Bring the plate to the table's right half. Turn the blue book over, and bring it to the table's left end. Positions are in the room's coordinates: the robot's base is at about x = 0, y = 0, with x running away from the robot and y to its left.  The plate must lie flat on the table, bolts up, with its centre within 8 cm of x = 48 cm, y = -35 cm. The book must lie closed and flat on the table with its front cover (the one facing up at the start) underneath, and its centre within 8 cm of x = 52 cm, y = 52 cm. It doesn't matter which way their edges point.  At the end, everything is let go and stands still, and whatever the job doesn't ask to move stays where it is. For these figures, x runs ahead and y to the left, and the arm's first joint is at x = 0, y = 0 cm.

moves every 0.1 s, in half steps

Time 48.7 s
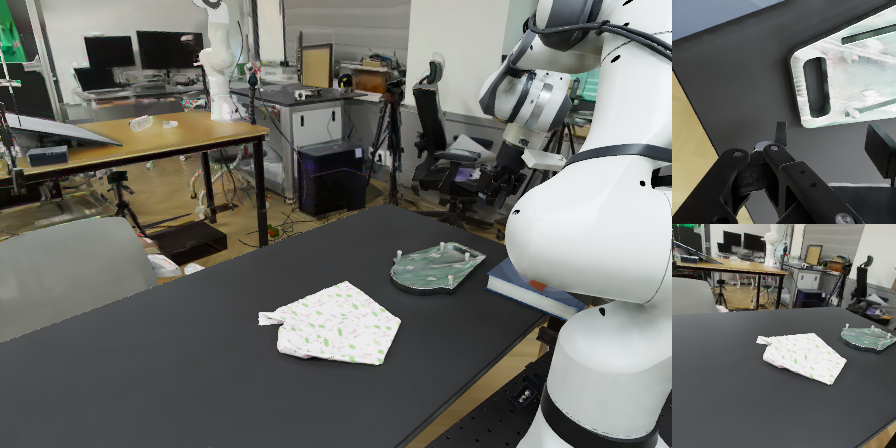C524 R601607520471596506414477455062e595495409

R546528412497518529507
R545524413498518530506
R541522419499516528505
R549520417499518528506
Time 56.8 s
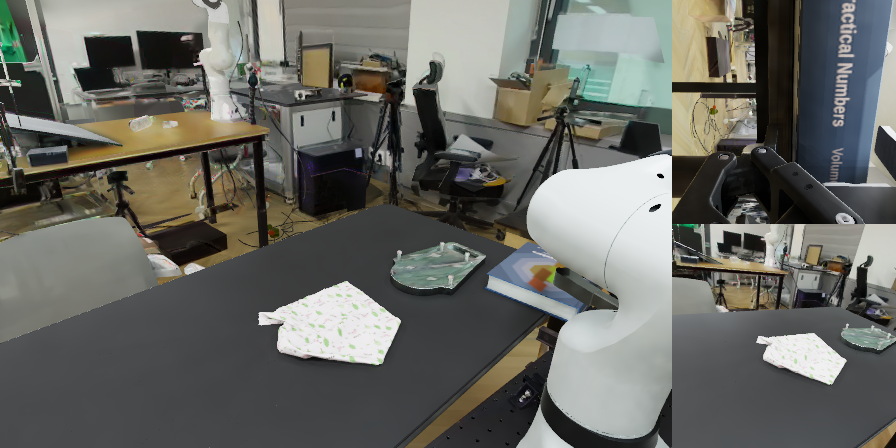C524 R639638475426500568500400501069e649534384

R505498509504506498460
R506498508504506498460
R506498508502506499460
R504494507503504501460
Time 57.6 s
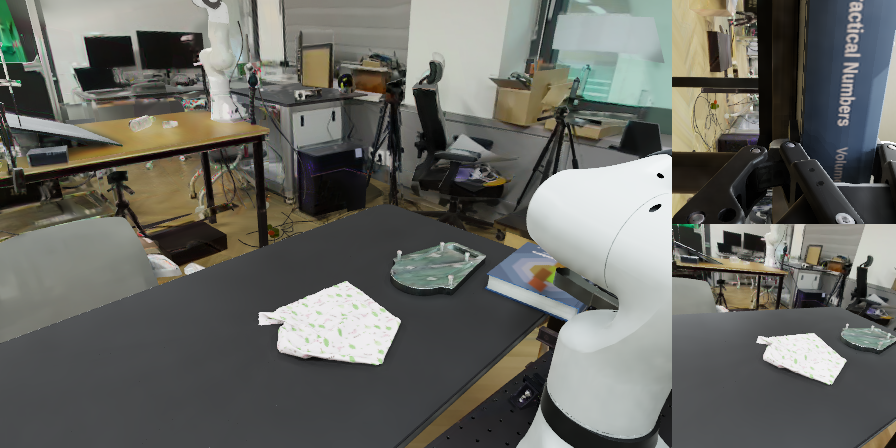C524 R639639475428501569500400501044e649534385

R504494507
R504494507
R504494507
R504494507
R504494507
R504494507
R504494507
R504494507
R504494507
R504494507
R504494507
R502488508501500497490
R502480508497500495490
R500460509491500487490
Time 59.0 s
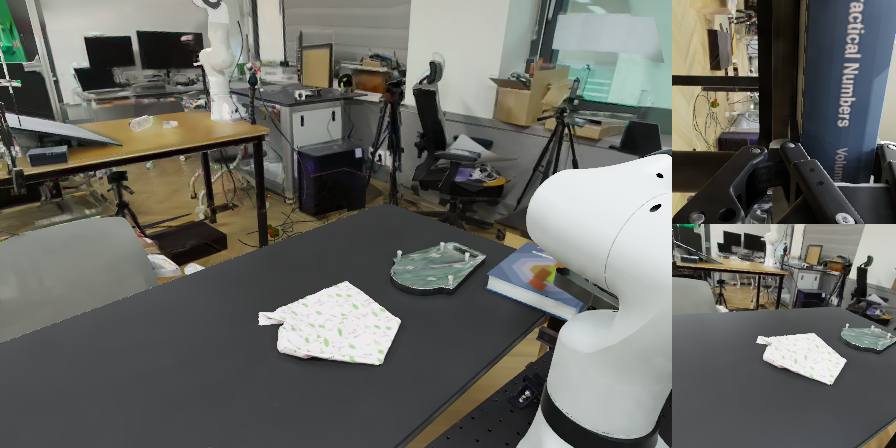C524 R639639475428502570499400501044e648532385

R497440511483498482490
R494404510474498473490
R489374510467498468490
R487342509465496464490
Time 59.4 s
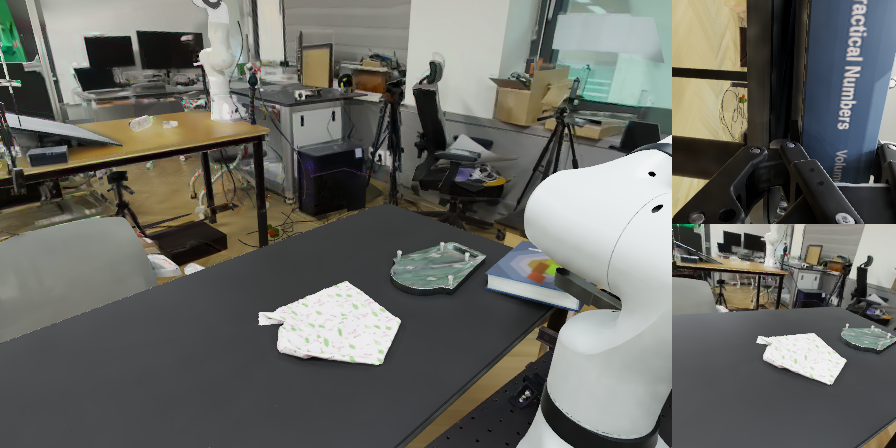C524 R639634478429516569488401510044e643521387

R488362502474498476490
R484342499476498481490
R482328500478496484490
R485356497486498494490
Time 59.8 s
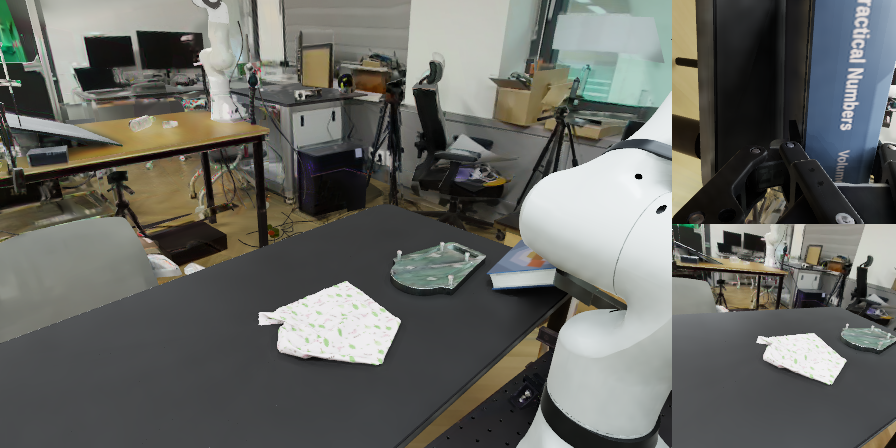C524 R639619480435541564468409526044e628498387

R481330503486494494490
R480358501491494500490
R473346510488490495490
R464334517486486491490
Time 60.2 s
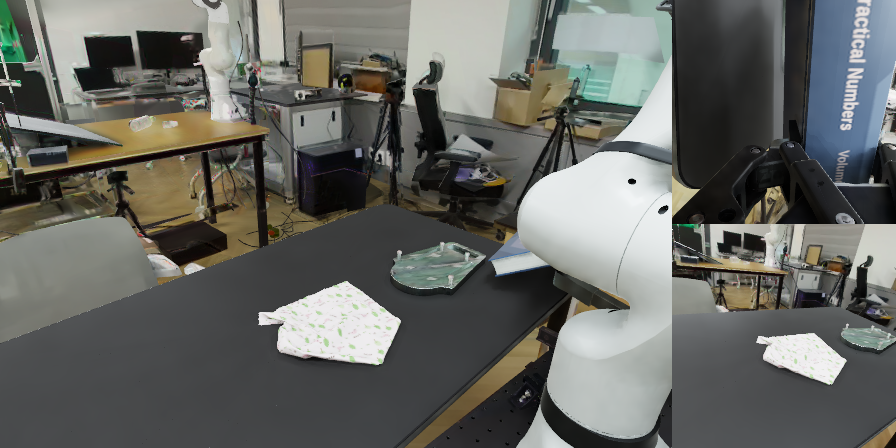C524 R637606482436549559461413531044e619488385

R470356516488488495490
R450350524489484492490
R434352528487478489490
R421364530486476487490
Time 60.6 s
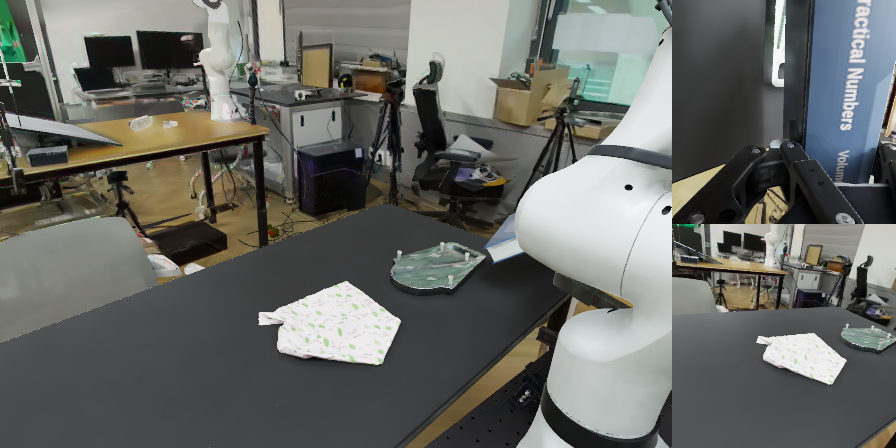C524 R629593485435558549451419532044e609481383

R414374534486476487490
R416382538488476486490
R444400527491484491490
R450406526493486490490
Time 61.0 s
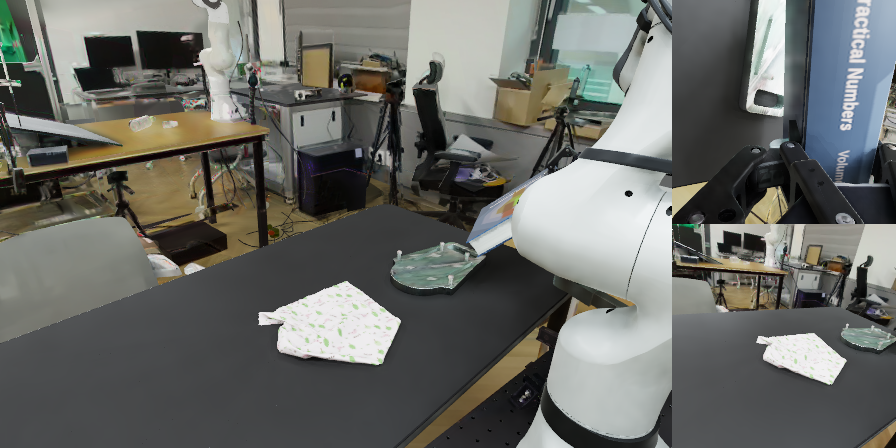C524 R615585489434566536441425529044e601477382

R454406529492484489490
R445402533493482486490
R459406533494486489490
R447402533494486489490
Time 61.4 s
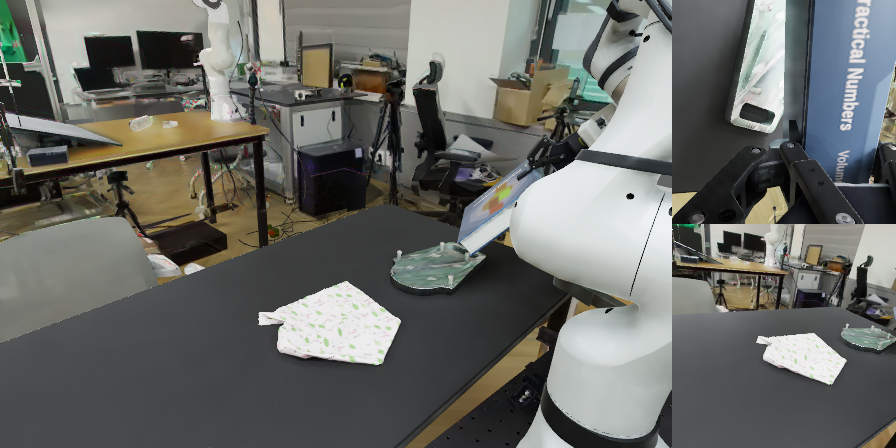C524 R605582491436572527433430525044e597475382

R442404526495484487490
R433404524494480485490
R451410519496486488490
R445410516496484488490
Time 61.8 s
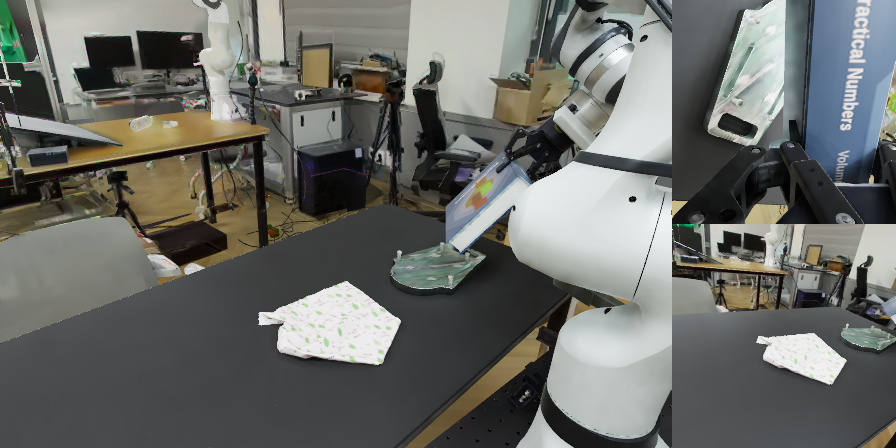C524 R595578493438576519426435519044e593474382

R442412510498482488490
R434412508499480485490
R448416509499484489490
R443414508498484488490
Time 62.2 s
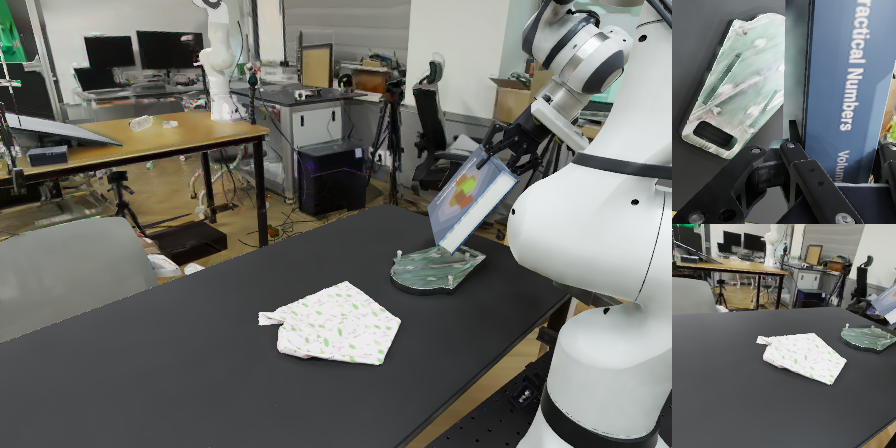C524 R584576493442580511420441511044e589473381

R439414505499482485490
R431414502498480483490
R446416506500486487490
R442414506500484487490
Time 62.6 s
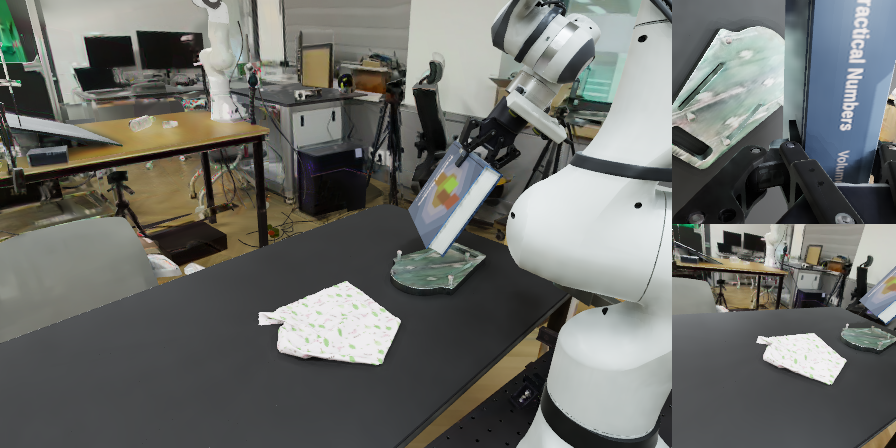C524 R571573491447585503415447500044e584472380

R442414506501482484490
R436414507500480482490
R451418510499486485490
R445418511501486486490
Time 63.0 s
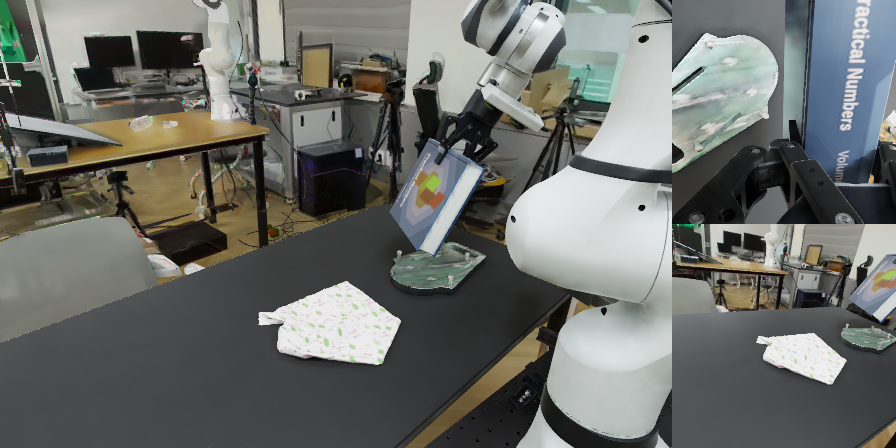C524 R559571489452588496413452490044e581471379

R444418509502484483490
R436418507503480480490
R453420509503486485490
R448420505505486484490
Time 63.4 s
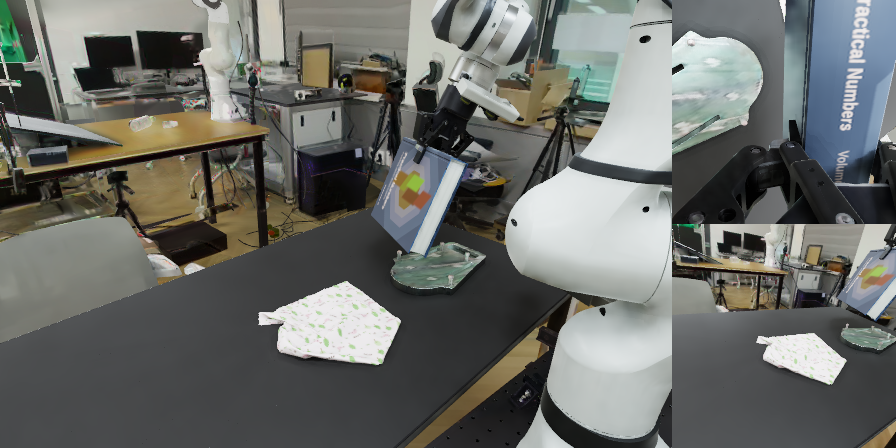C524 R549569488458591491412458480044e578471379

R448422500507484483490
R441424495508480480490
R457426500508486485490
R454428495509486484490
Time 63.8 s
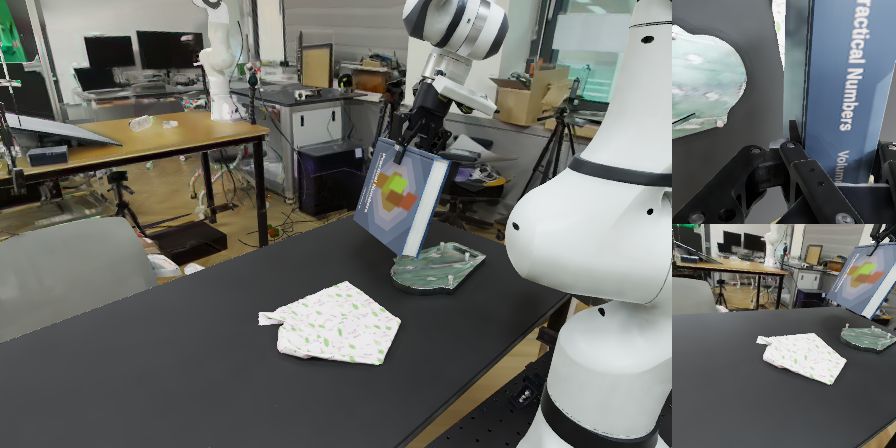C524 R537568484466593488413464467044e575471377

R452430491511484483490
R446434483513482482490
R459436487512488485490
R456438485514486484490
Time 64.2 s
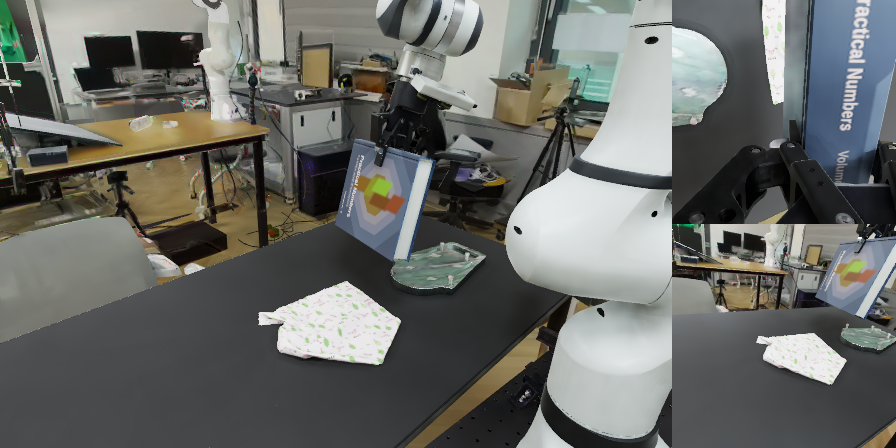C524 R526568478472595486416468456044e572470375

R454440486517486482490
R447440485519482481490
R460440496518488483490
R455440497520488483490
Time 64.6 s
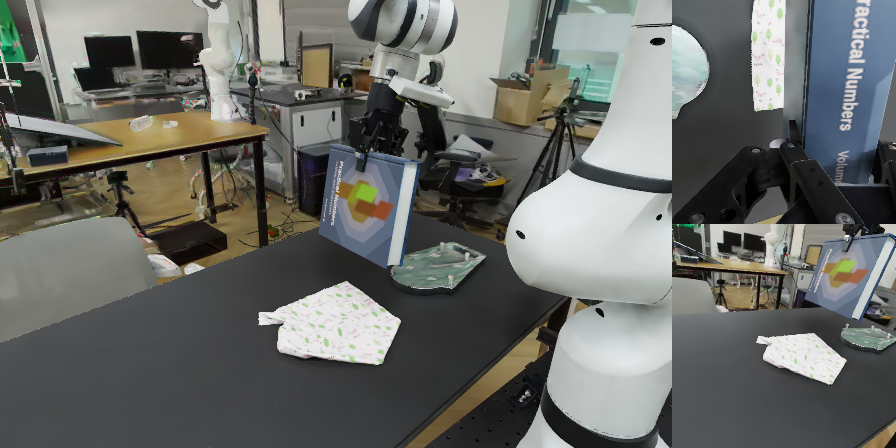C524 R516568471479597485420474445044e569469372

R451440497523486483490
R444440496525482482490
R454440504521488484490
R451438501524486485490
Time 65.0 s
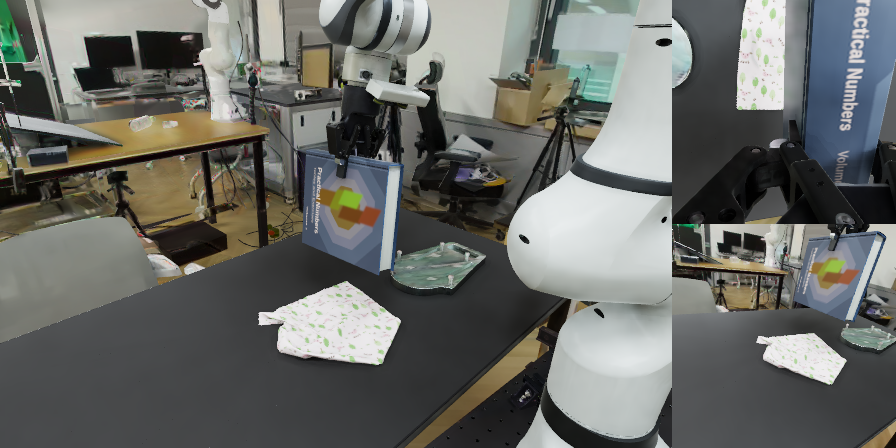C524 R507568465487598486426481435044e566469370

R447438503524484485490
R441438500526482484490
R453438509525488487490
R448436505525486487490
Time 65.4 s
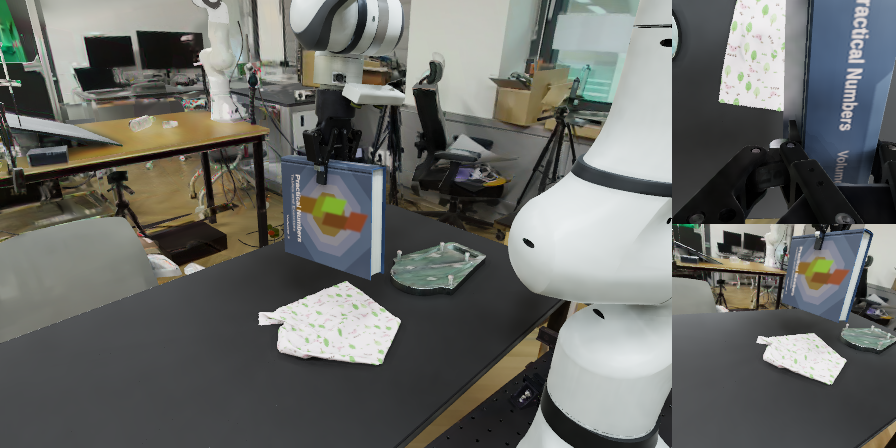C524 R497569459493599489434487426044e564469369

R446436504527484488490
R438436499529482487490
R450436508528488490490
R446436504530486493490
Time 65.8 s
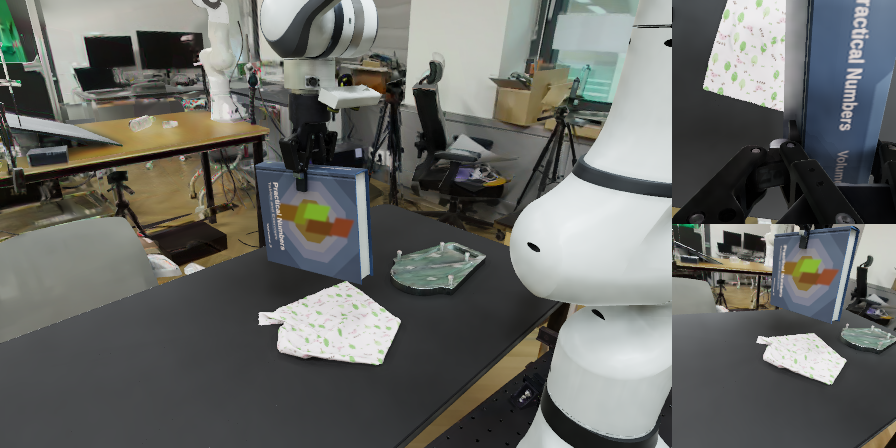C524 R488569452499600493442494419044e562469367

R445436502531484495490
R439434496533482494490
R453432505531486495490
R448430500534486496490
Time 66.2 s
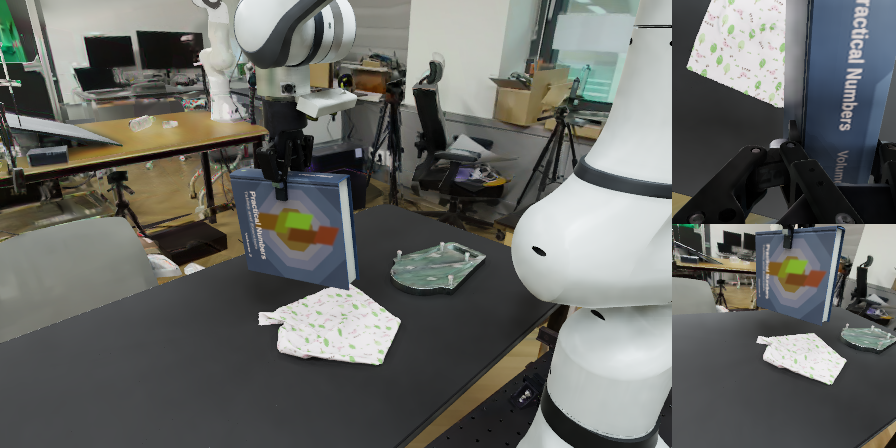C524 R480570445502600498451499413044e561469365

R444430500534484496490
R436430495537482496490
R446428506533486498490
R440428502536484499490
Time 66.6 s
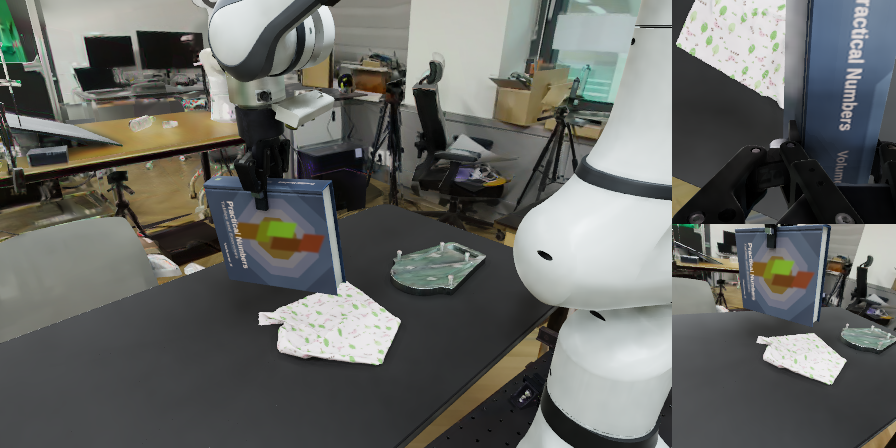C524 R471571436504600505462506408044e559469363

R437426501536482499490
R428426497538480498490
R438424508534486500490
R432424504535484502490
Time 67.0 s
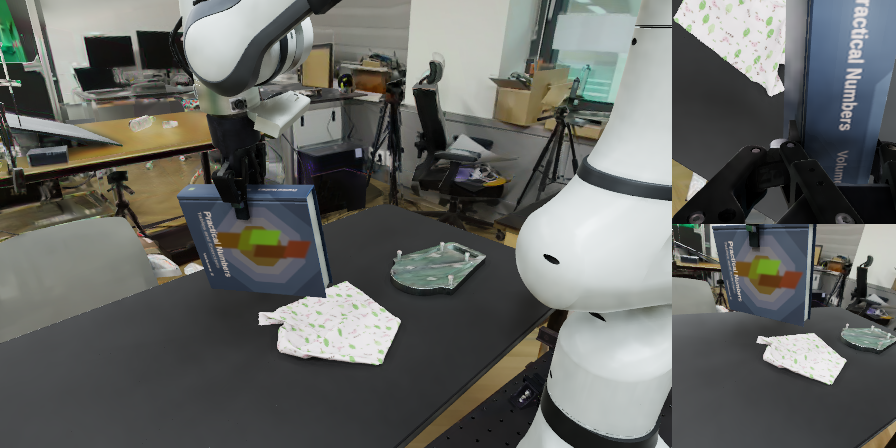C524 R464571428506599513473514405044e558469361

R425426503536482504490
R414428500536478504490
R423428509532484506490
R417430505531484506490
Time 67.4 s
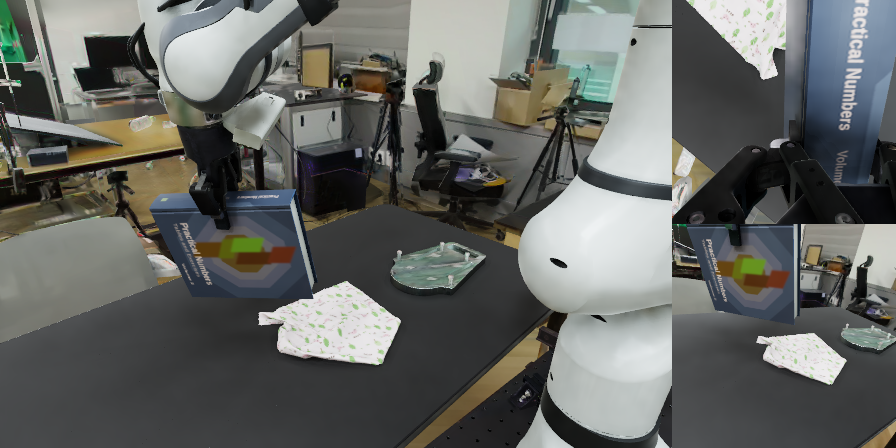C524 R456572420507597521485522404044e556469360

R410430505531482508490
R399428501533478507490
R407424513530484509490
R400424508531482511490
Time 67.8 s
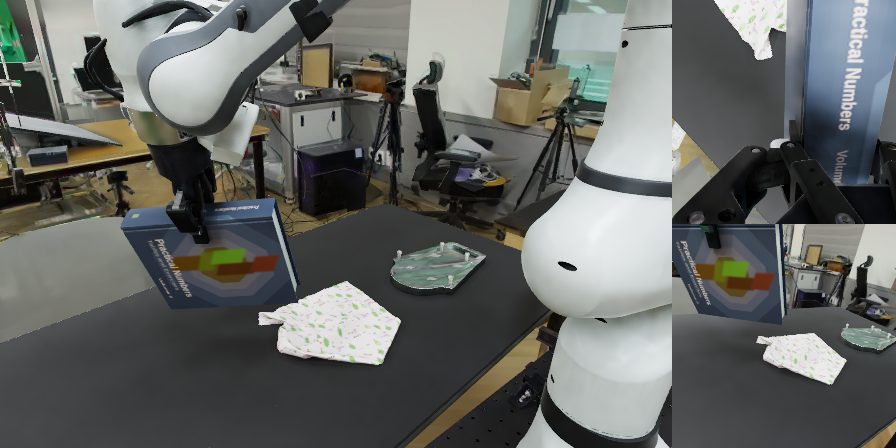C524 R449574413506596529497529404044e554470362

R396426508532482513490
R390428502536478513490
R401424509531484515490
R396428505532484517490
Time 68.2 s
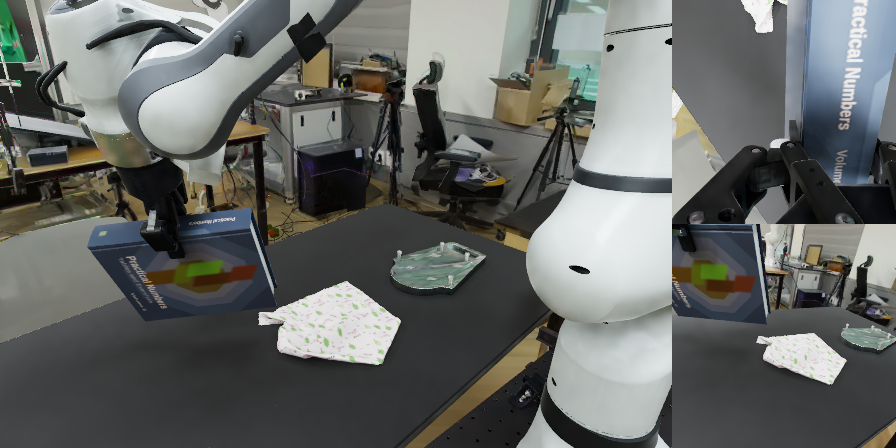C524 R441576406503593537508536407044e550472365

R392428505533482519490
R385430500538480521490
R396426508531484520490
R391428503532484522490
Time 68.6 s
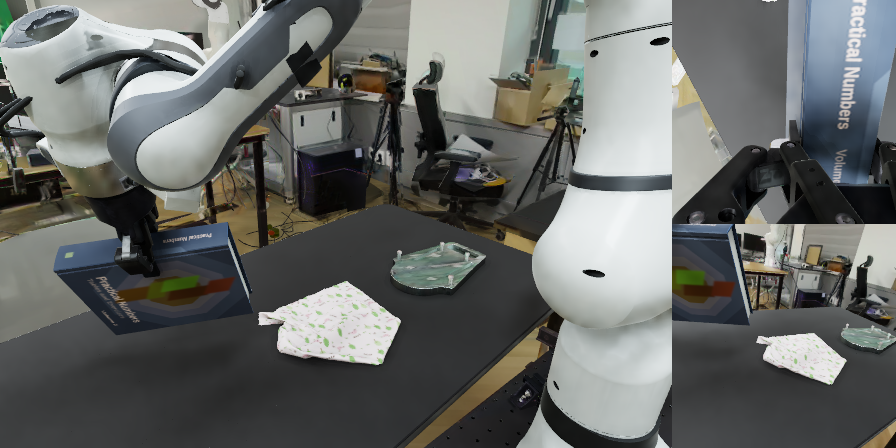C524 R433579398497590544517544412044e546474368

R386428503535482522490
R378428501537480523490
R391424508533484523490
R389424504533484523490
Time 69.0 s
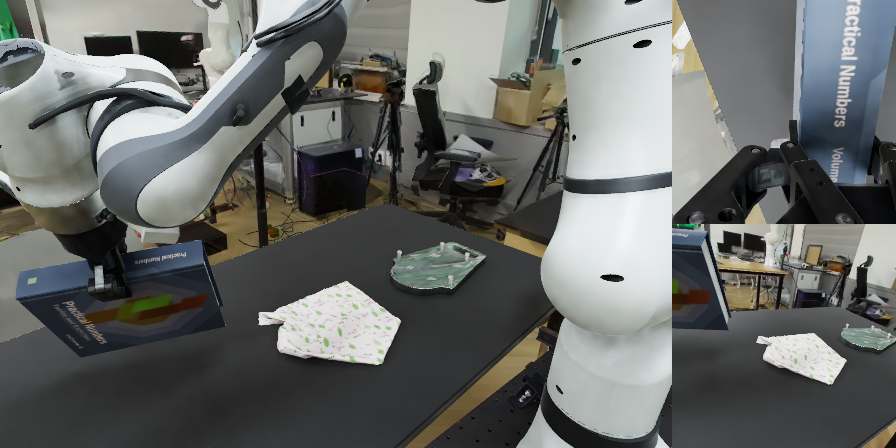C524 R424583391489586551525552418044e540477370

R386422503535482524490
R379424498538480525490
R394418509533486523490
R395424503534486525490
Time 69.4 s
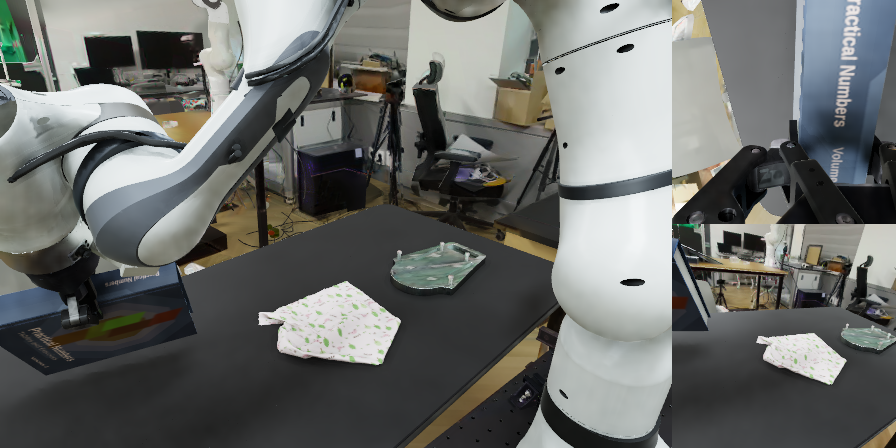C524 R416587384480581555533558426044e534481371

R394430501537484528490
R393432502541482530490
R393444495542480532490
R395452490543480534490
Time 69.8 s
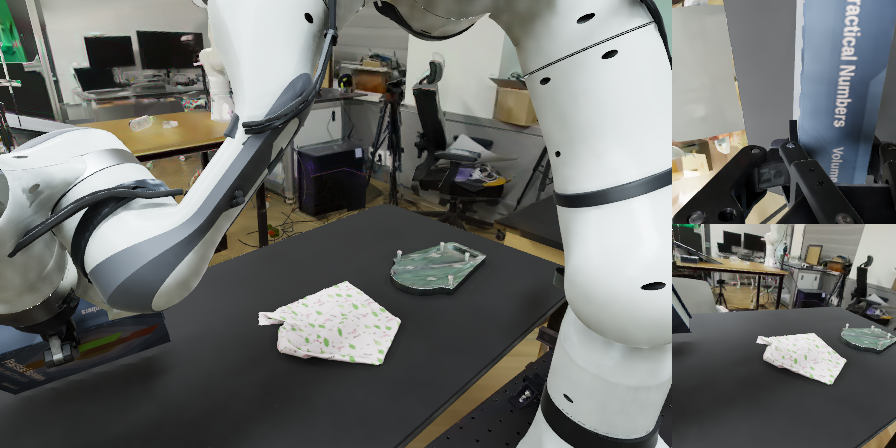C524 R409593377470574561538568437044e527485370

R401450493541482535490
R405456496540484538490
R408460497539484540490
R413446507536488538490
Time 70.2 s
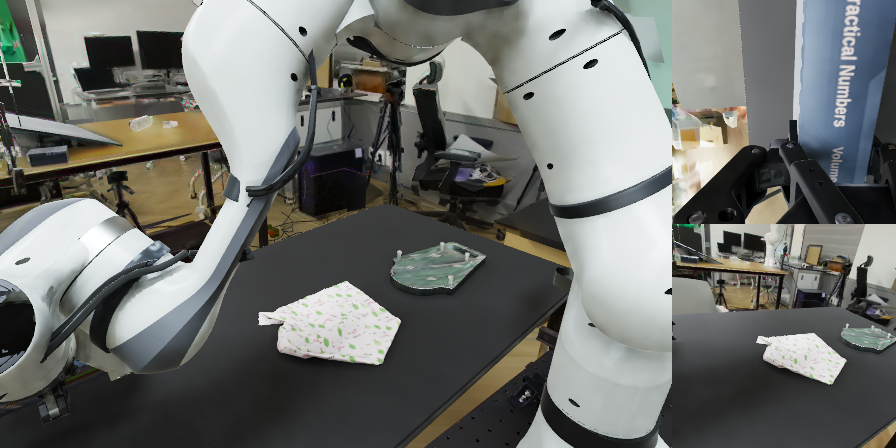C524 R405604371459564565540577449044e520491369

R417450510533490537490
R419454513533492537490
R422460519533494537490
R426468519530496536490
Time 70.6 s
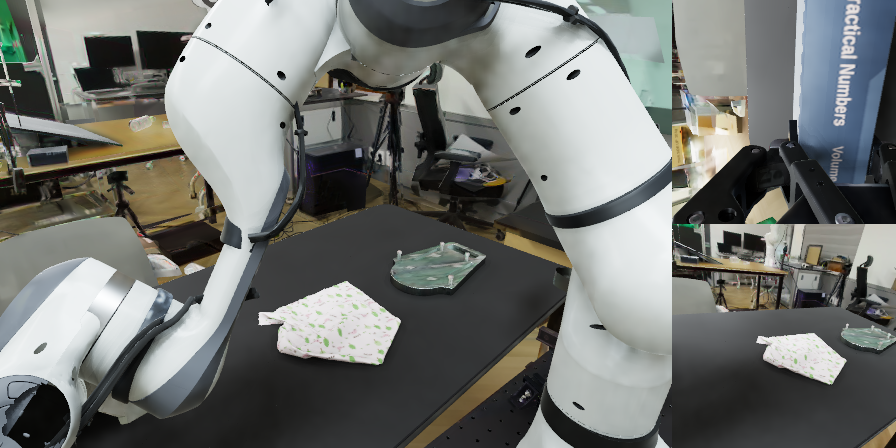C524 R403613369453556568537583458044e514497367

R430472517522498529490
R436478516515498524490
R439482517510498519490
R441478517509496518490
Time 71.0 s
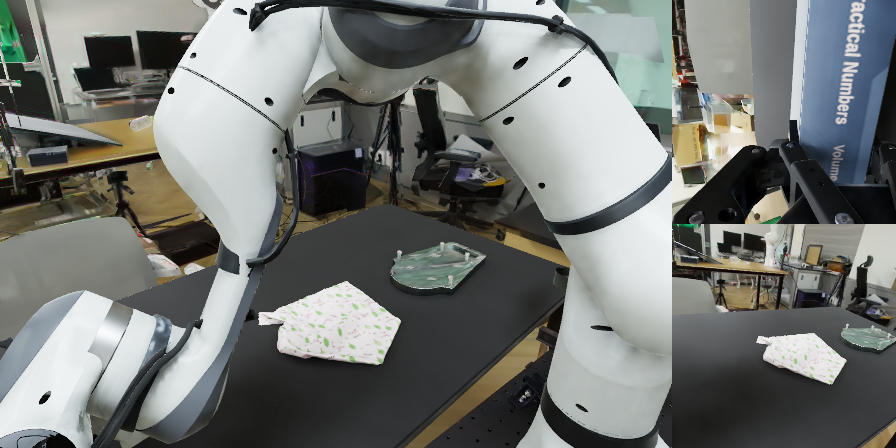C524 R402617369450551570533586460044e511500365

R443480516508496516490
R447482515508496511490
R448486514506498511490
R448492514504498512490
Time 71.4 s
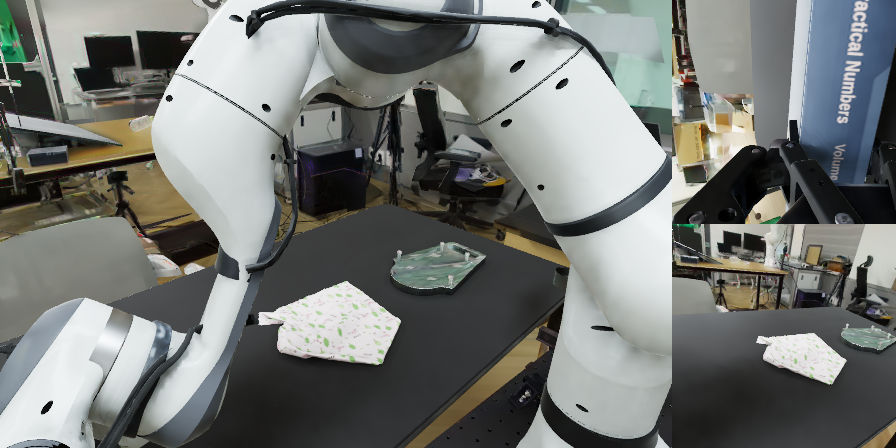C524 R402617368450550570532586461044e510501365

R447498512503498510490
R448496514503496510490
R450502513500496509490
R452506512500496509490
R452508512499496507490
R452508512497496508490
R452506512497496508490
R450506513498498510490
R450506513498498510490
R450506513498498510490
R452506512498498510490
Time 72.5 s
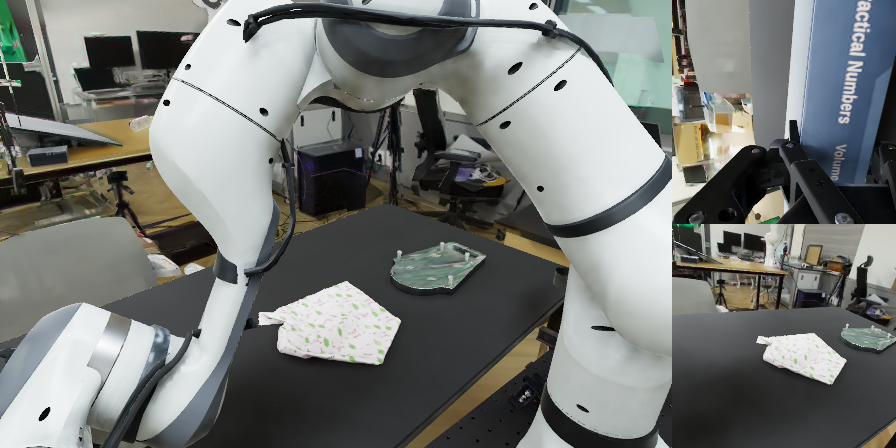C524 R402618368450550571533586462044e510502365

R453504514500498509490
R453504514500498509490
R453504514498498510490
R455504513497498508490
R458504511497498508490
R462506509497498508490
R465506507497498508490
R471508504497498508490
R476508501497498506490
R480510501497498506490
R486512499497498506514
R491512496494498506510
R494514494494498506523
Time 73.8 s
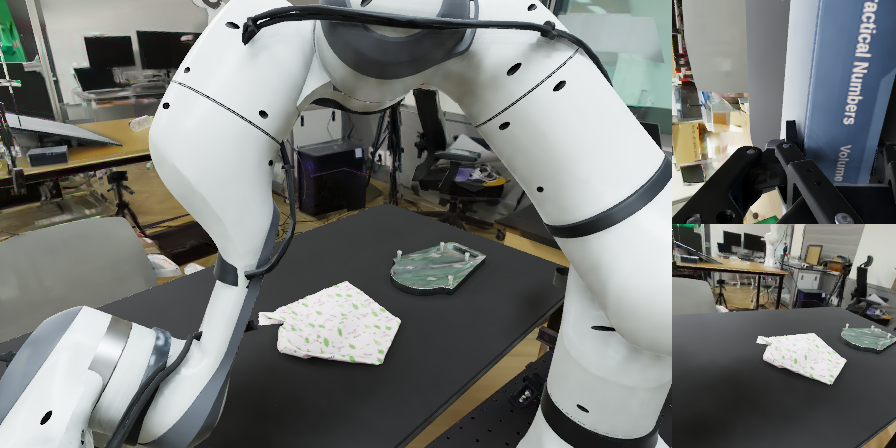C524 R403619367450551570533586461049e510502365

R496510493495498507518
R492494497496500509523
R487482498497500511514
R487484493497500511518
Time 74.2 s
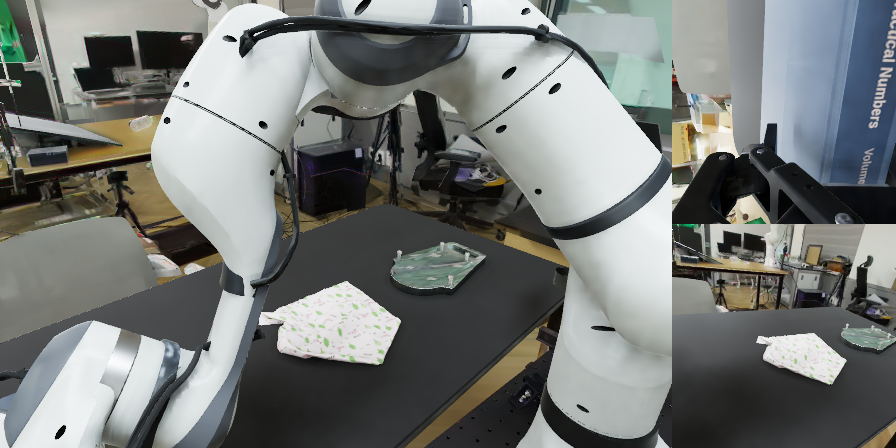C524 R407626365452554569536584459078e509504365

R490490489497500511511
R500500500500500500500
R500500500500500500500
R494494506
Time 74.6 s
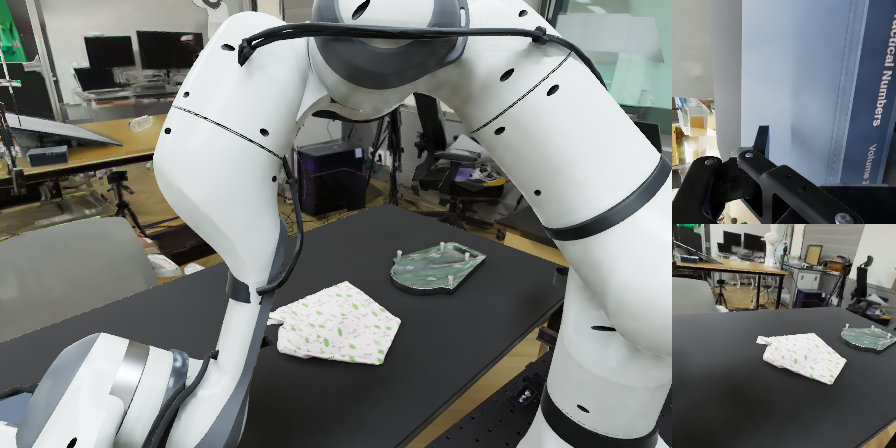C524 R411630364454557568539582458086e508504365

R484486508
R476478510503500505500
R470470511504500507500
R469472514504500507500
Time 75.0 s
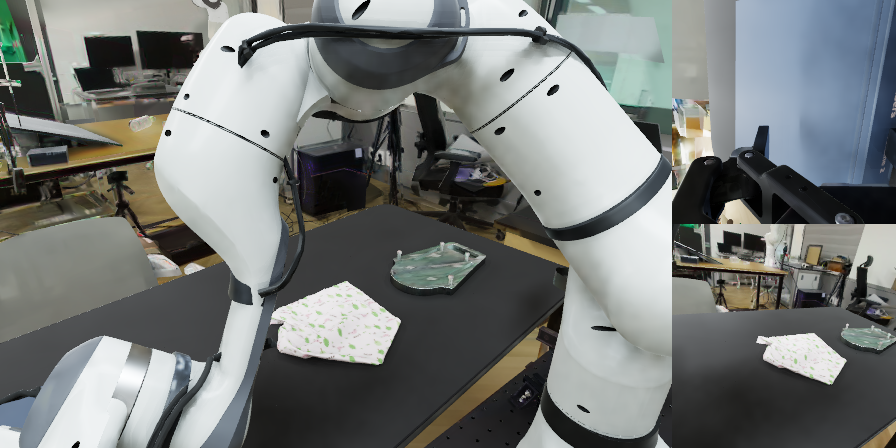C524 R412631363454558568540581458086e508504365

R473476512504500507500
R473478512504500507500
R473478512504500507500
R473480512504500507500
R474480511503500505500
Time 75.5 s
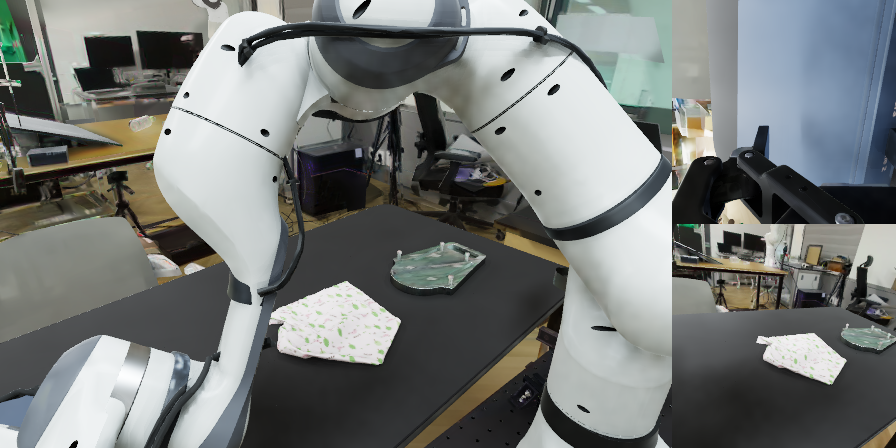C524 R412630363454557568539582458086e508504365

R475482513503500505500
R477482512503500505500
R477484512503500505500
R477484512503500505500
R480482506503500505500
R487480500
R503474485500498504500
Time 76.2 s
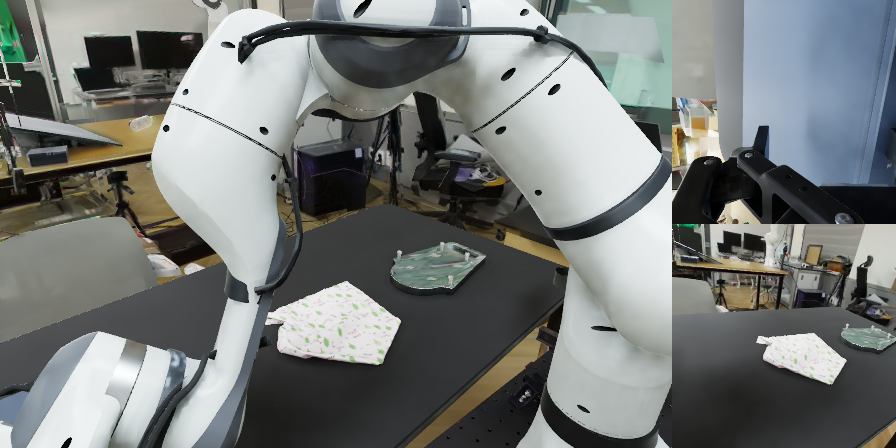C524 R410628364454556569538582458086e509503364

R515466469
R534446453493498504500
R555436437488500499500
R568432437483500498500
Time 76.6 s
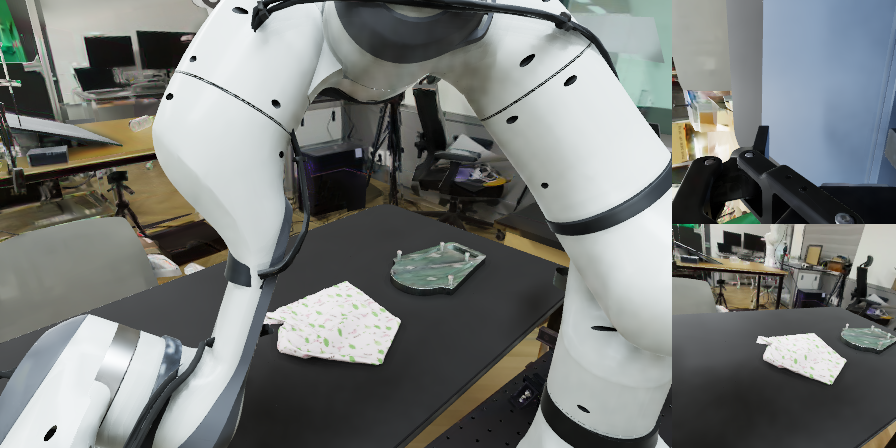C524 R409620359452555568536583458086e511499363

R571432442480500497500
R564452459482498496500
R556470473484498495500
R545496483488498495500
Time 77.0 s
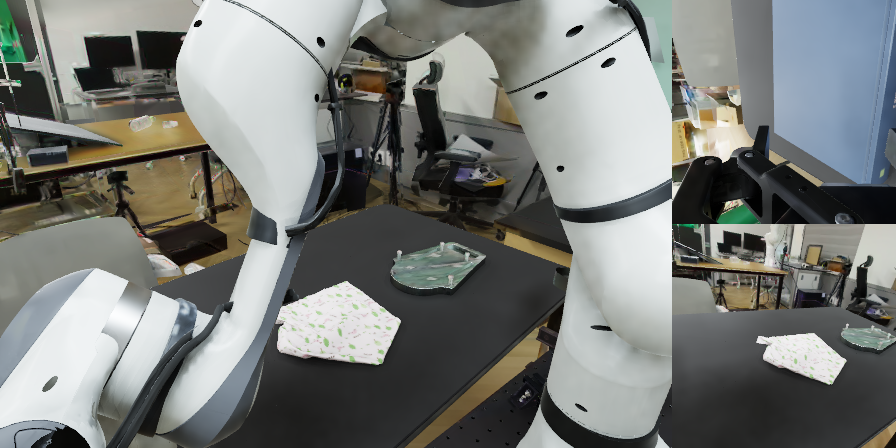C524 R415607352451558565534581453086e520489360

R536514488490498494500
R530526489492498493500
R527530488492498493500
R525530487492498493500
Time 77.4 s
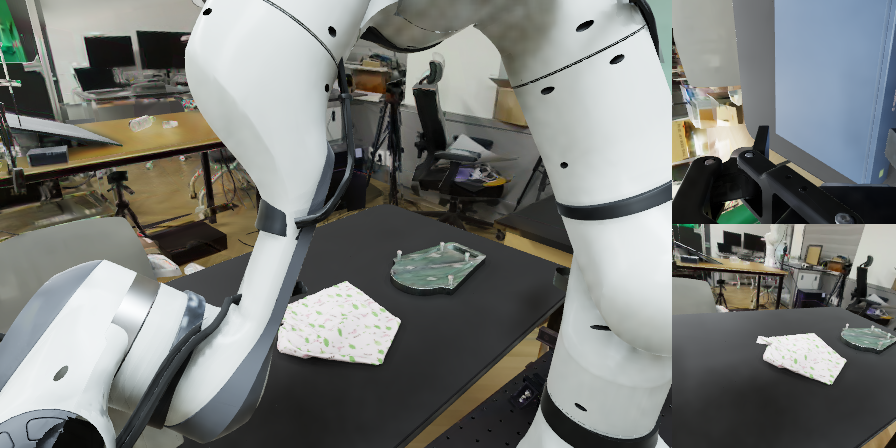C524 R416606352451559564535581453086e522487360

R523528488490500494500
R518522491493500495500
R512514493494500497500
R504508495
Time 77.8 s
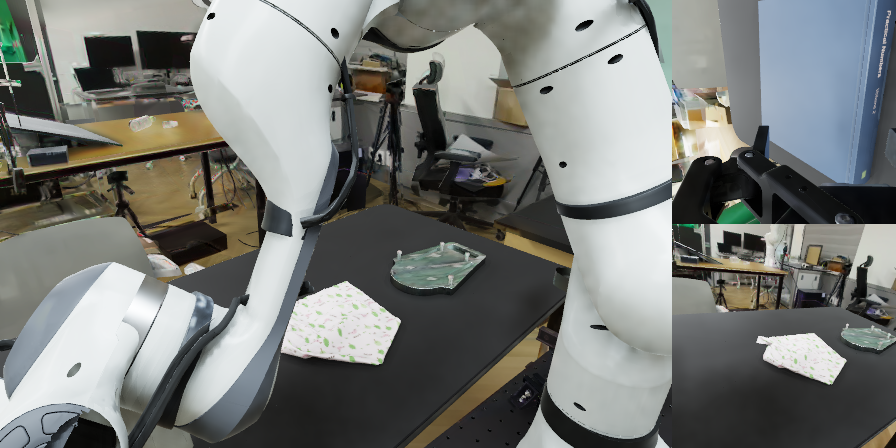C524 R419609351452562562537578450086e522487361

R501504497
hold
hold
hold
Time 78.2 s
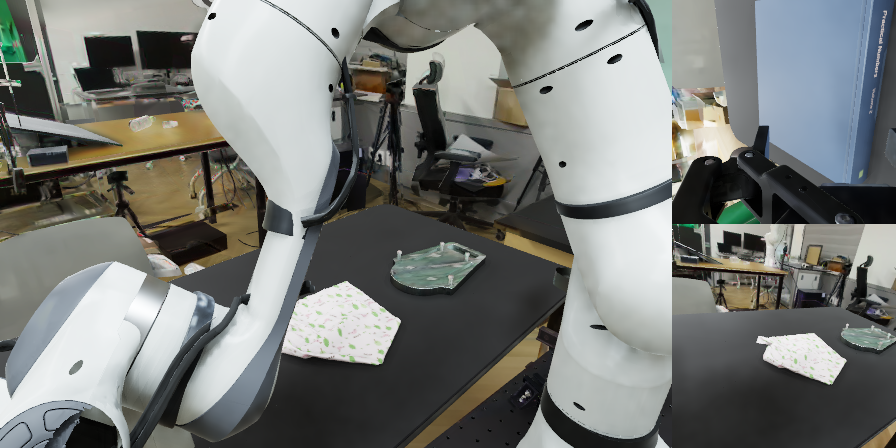C524 R419609351452563562537578450086e522487361

hold
hold
hold
hold
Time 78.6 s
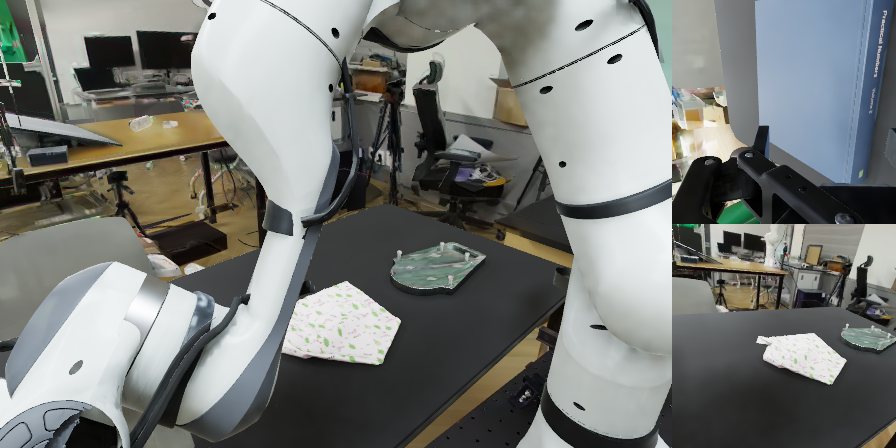C524 R419609351452563562537578450086e522487361

hold
hold
hold
hold
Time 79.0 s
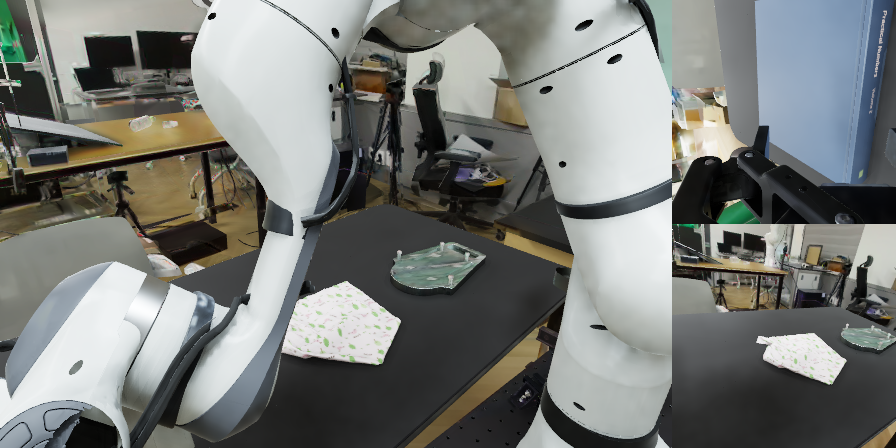C524 R419609351452563562537578450086e522487361

done
